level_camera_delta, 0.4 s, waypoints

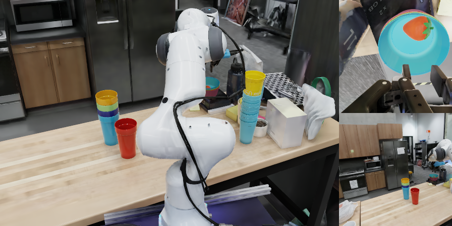R 184 667 1548, 7 94 33, -99 11 -13, 32. Camera 867, 0 51 86, 100 1 0

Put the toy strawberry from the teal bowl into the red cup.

R498506510498499501499
